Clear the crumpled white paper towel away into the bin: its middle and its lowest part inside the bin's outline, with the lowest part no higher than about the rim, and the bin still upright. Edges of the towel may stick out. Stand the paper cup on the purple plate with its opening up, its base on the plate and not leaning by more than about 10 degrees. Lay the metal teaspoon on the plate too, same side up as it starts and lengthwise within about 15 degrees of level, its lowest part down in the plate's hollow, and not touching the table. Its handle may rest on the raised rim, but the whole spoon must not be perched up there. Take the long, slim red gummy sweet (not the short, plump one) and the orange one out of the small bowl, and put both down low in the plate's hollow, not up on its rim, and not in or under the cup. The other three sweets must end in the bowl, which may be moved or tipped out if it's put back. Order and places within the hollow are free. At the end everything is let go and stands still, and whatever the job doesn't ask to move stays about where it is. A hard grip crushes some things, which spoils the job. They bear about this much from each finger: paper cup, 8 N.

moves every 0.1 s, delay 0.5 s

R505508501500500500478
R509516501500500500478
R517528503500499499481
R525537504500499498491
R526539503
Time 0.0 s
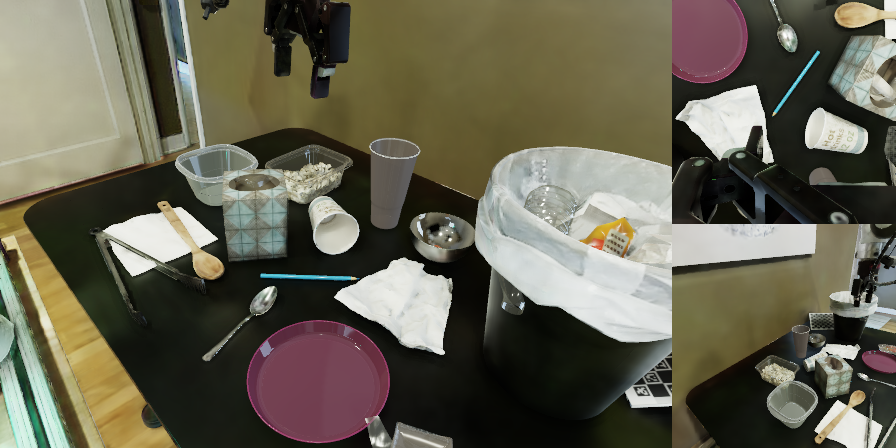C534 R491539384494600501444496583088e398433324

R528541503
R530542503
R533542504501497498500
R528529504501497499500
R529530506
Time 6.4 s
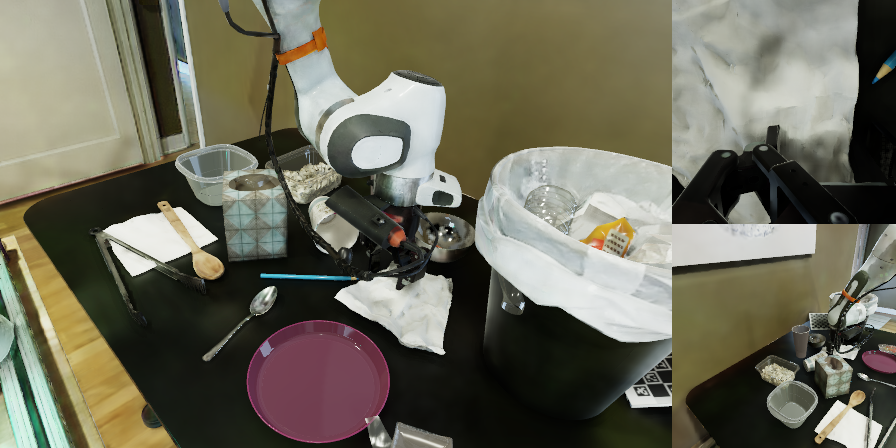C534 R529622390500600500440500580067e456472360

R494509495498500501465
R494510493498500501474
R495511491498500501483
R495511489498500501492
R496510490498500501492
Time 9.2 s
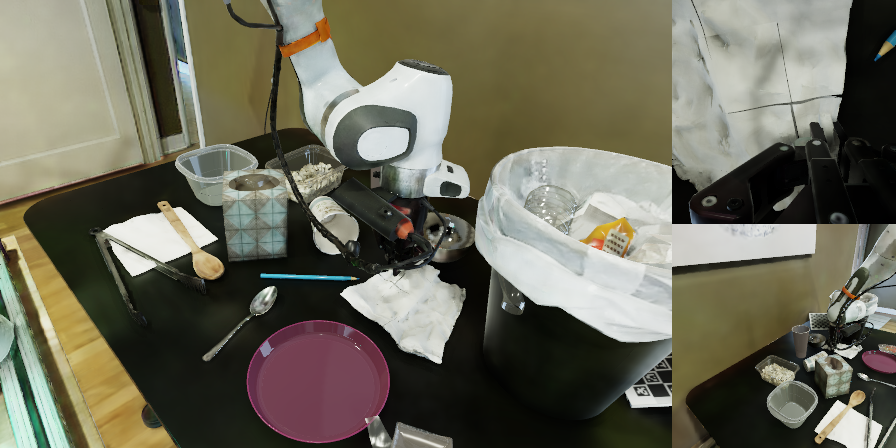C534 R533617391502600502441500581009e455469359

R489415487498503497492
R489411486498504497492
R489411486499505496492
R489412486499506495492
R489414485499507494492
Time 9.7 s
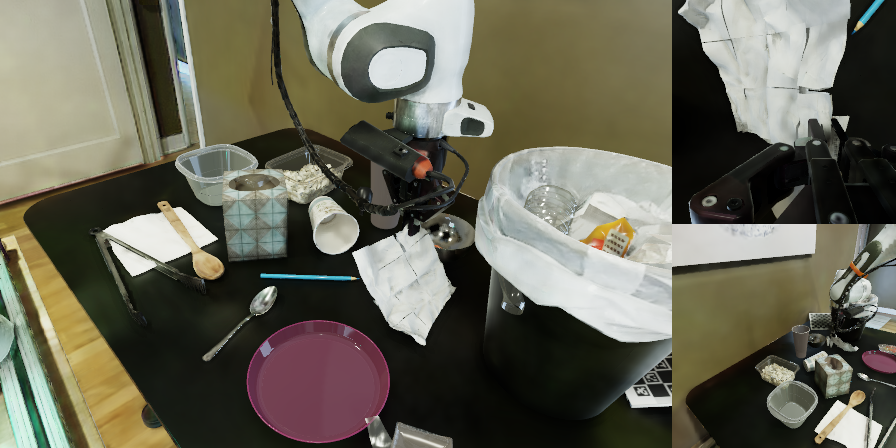C534 R536595391505600503442500581009e447458354

R489416485499507494492
R489418485500507494492
R490418485500507494492
R491419484500507494492
R493418485500508493492
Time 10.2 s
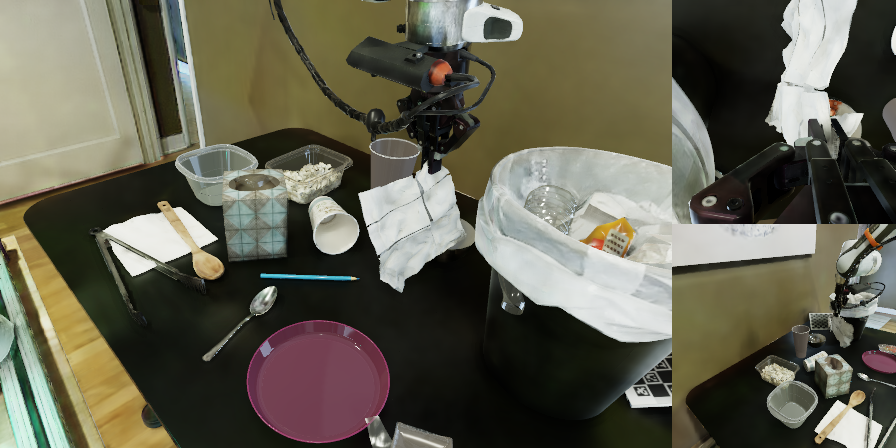C534 R539566389511599505443502582009e434446346

R495418486500508493492
R501419483500508493492
R507422479500508493492
R520433469500508494492
R531443460500508494492
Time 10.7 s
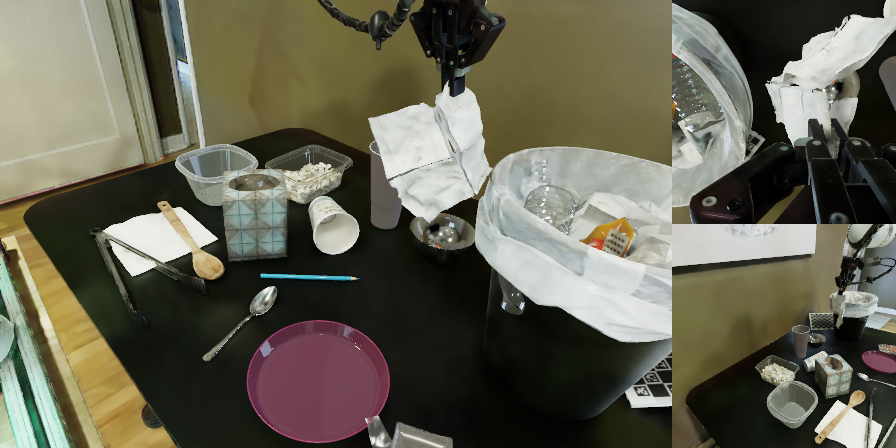C534 R541534386523597507449505586009e420438337

R536463457499507496492
R537479457498505498492
R537490462498503499492
R528496475
R529499477
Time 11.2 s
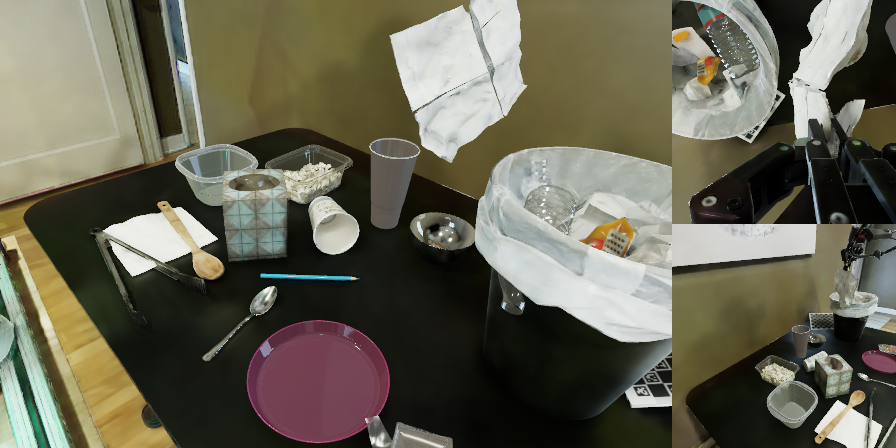C534 R546506381534594510455507589009e413435331

R531500477499502501492
R535500472
R528499477
R526508478499501502492
R524517480499501504492
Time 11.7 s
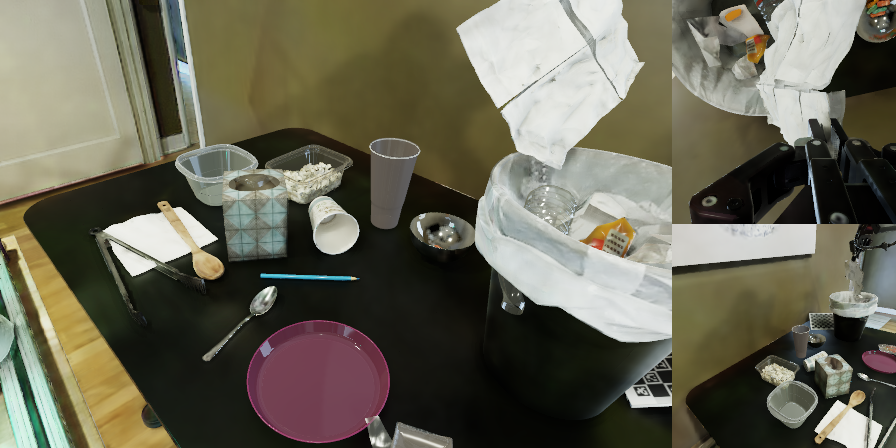C534 R558499367539592508460509591009e417436331

R522520482499501505492
R520528483498502507492
R517534485498502509492
R514532489498501509492
R513534489498501509492
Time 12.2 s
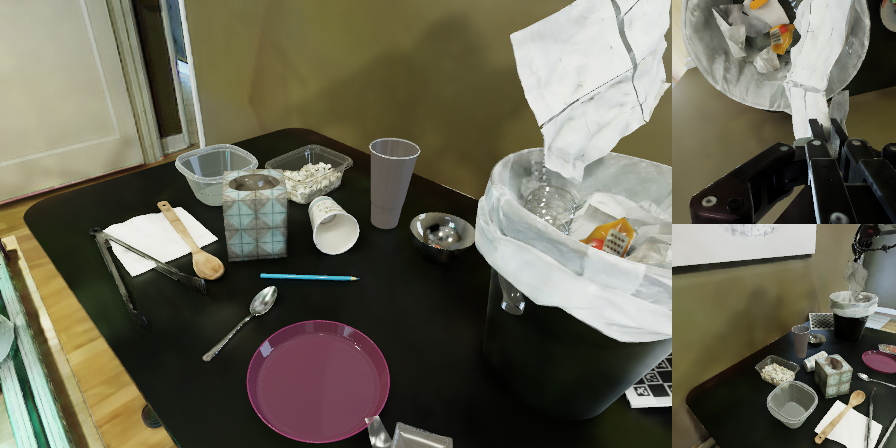C534 R568501359539592507462509592009e424438333

R513535489498501510492
R511531490498501509492
R512533489498501509492
R513534489498502509492
R512530490498501508492
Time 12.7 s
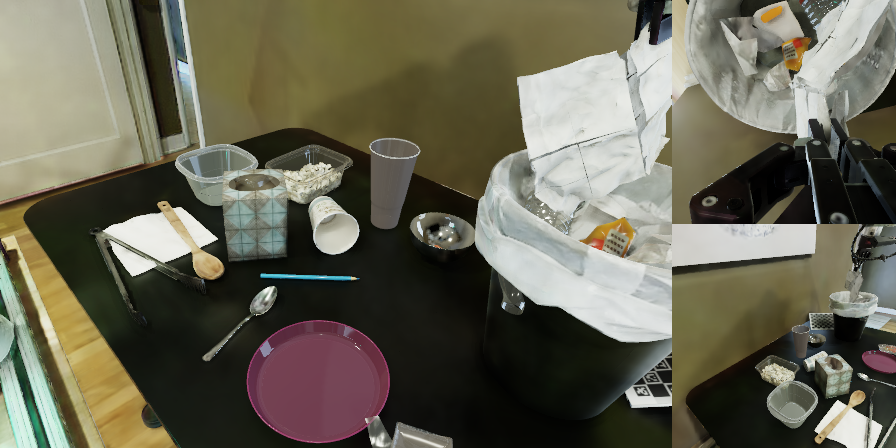C534 R575515353532595505463508593009e435444336

R512531491499501507492
R511529492499501506492
R508520494499501504492
R507517495500500503492
R506513497
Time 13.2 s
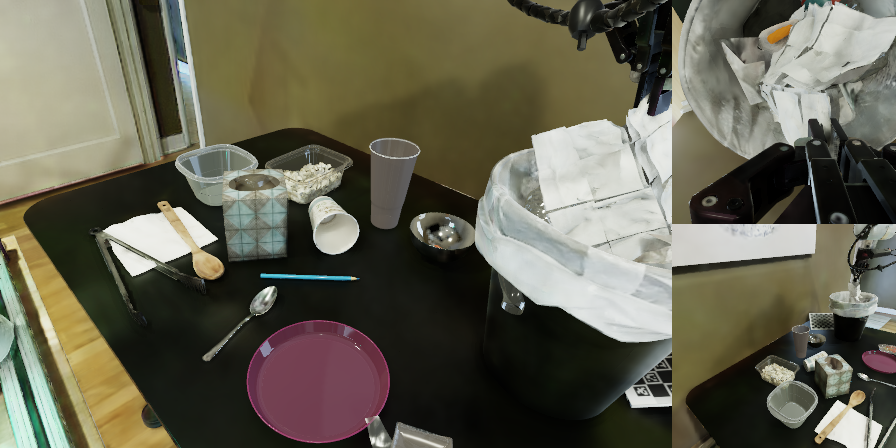C534 R579530349523597503464506593009e445451339

R506511497
R506509497
R506506498
R506505499
R506503500
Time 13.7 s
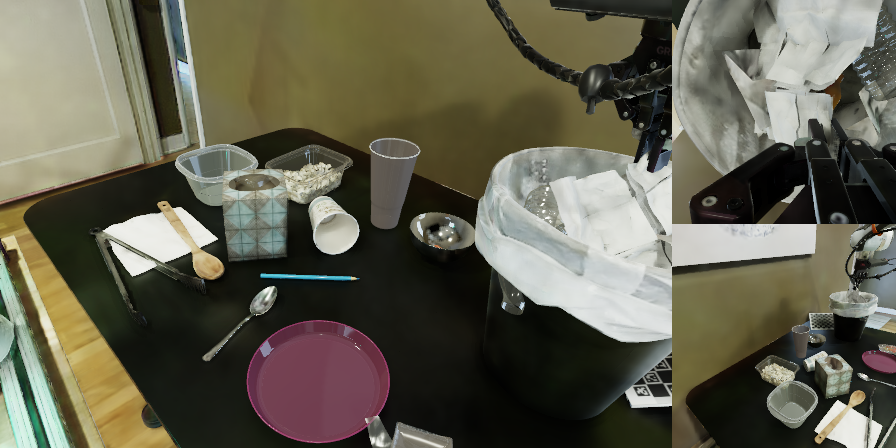C534 R583543346518598501464505593009e452458340

R506502500
R506502499
R506503499
R505501499
R505498500
